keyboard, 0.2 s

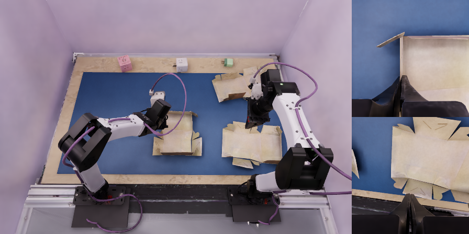R 287 801 409, -17 97 19, 98 18 0, 0. L -63 926 487, 12 75 65, 99 -13 -4, 2. Camera 959, 0 88 48, 100 0 0

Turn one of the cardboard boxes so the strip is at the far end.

L> d1 x2
